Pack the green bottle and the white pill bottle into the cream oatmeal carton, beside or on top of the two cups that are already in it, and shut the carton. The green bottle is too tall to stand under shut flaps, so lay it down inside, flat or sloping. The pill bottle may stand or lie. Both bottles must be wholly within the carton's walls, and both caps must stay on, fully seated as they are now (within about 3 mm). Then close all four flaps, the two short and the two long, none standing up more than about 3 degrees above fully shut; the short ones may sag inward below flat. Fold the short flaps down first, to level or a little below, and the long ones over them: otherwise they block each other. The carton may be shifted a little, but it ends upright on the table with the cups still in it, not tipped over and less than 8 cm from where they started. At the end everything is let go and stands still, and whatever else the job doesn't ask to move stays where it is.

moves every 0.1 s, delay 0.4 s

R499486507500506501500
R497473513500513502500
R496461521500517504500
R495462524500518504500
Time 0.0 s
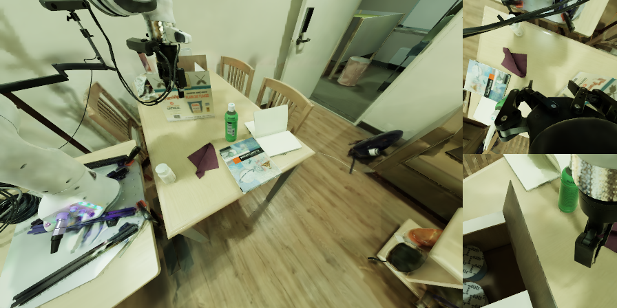C551 R439569381494598484424506564088e375458305

R495469529499517504500
R494473530499517504500
R494482533500515504500
R494487532500512503500
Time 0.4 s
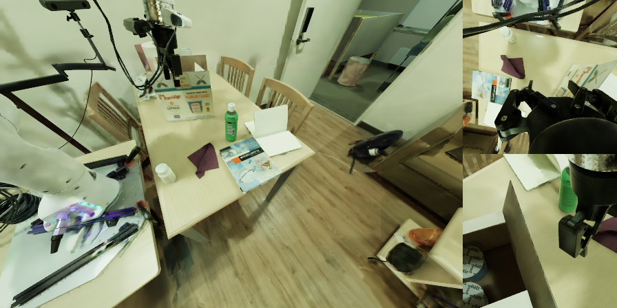C551 R437553390486598487443503582088e377458307

R493495534499510502500
R493498536500508501500
R494500535500507502500
R495499534500507502500
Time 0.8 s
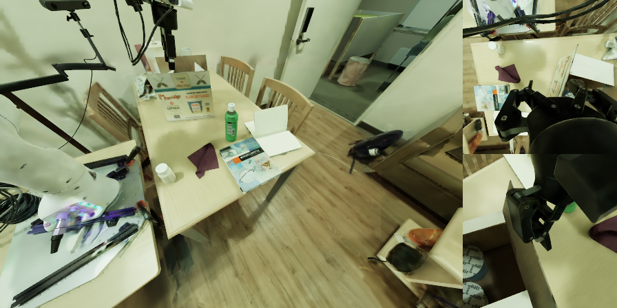C551 R435547401480597490460501591088e382460312

R495499535500506501500
R494498535500505501500
R494498534499504501500
R495498533499503501500
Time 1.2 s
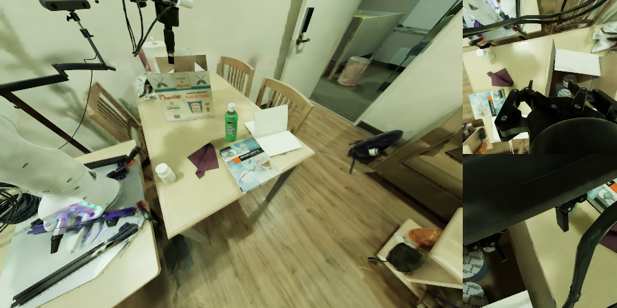C551 R431547418476597492471501596088e389464321

R496498531500503500500
R497498519
R498498515
R498498515499501500500
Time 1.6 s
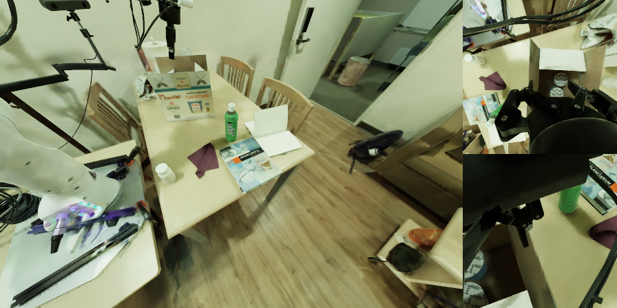C551 R428547432474596493477501597088e394468328

R498499517
R499499513500501500500
R499498509
R498498508500501500500
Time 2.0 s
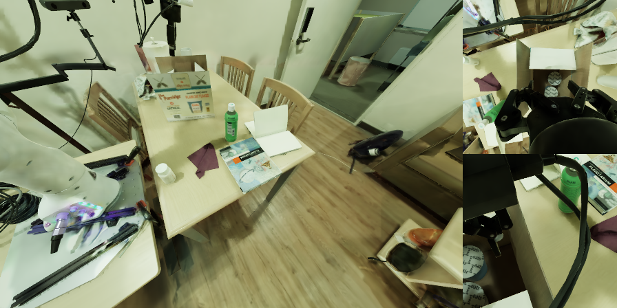C551 R427546439475597494478500598088e396471333

R498499508
R500500507
R500499507500501500500
R499499507
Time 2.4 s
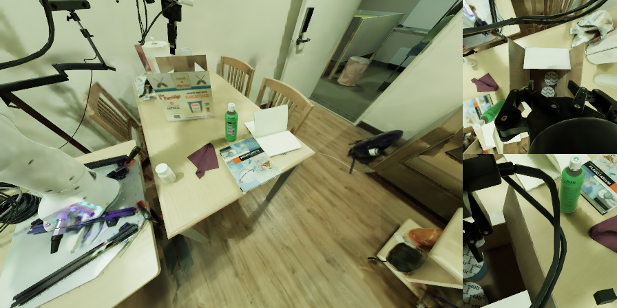C551 R426546443474596494480500598088e398474337

R499499504
hold
hold
hold
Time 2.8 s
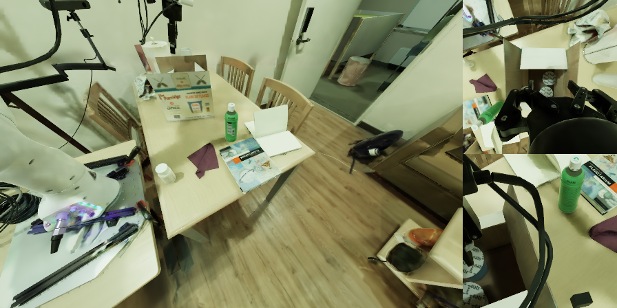C551 R425546446474596495480500598088e399475339

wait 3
R500514498499500503500
R499529497499500506500
R499538497499501507500
R499536498500501506500
R497531497500500506500
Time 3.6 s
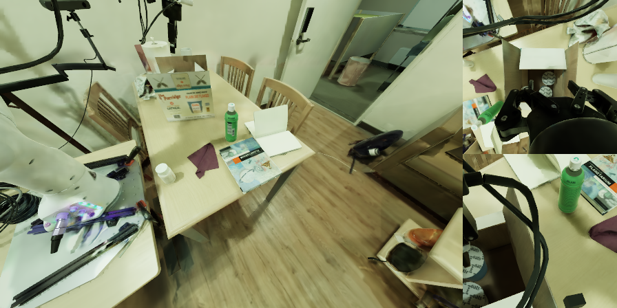C551 R425547446473596494481501598088e400477340

R498533498500500506500
R498535498500500506500
R495534498500501505500
R489531497500501504500
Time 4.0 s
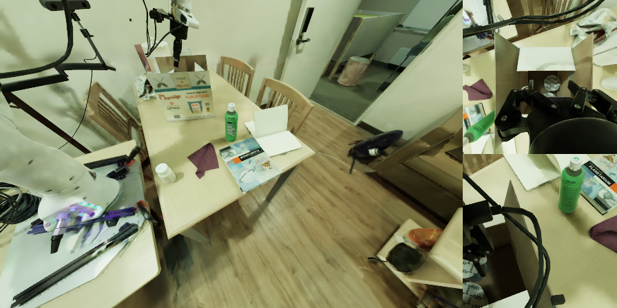C551 R425563444464593492481501598088e403480342

R484529497
R481516497
R482504498
R485486497
